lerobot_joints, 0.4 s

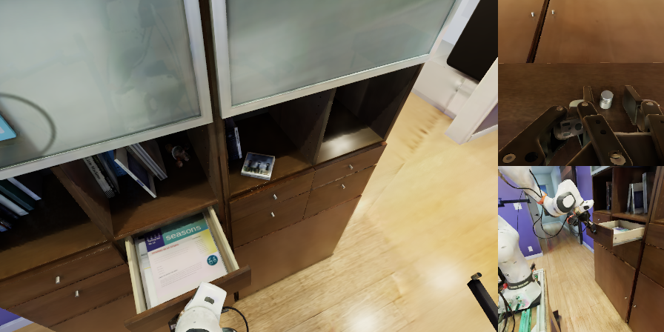R joints 5 -21 8 -154 -12 161 24, 489 109 288, 47 0 -89, -1 100 0, 35. Camera 229 63 1123, 61 -27 -74, -40 -92 0
{"j1.pos": 5.4, "j2.pos": -20.6, "j3.pos": 8.0, "j4.pos": -154.5, "j5.pos": -12.0, "j6.pos": 161.4, "j7.pos": 24.0, "grip.pos": 40}

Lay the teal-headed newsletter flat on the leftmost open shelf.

{"j1.pos": 7.8, "j2.pos": -27.8, "j3.pos": 7.7, "j4.pos": -149.2, "j5.pos": -11.1, "j6.pos": 145.0, "j7.pos": 22.9, "grip.pos": 40}
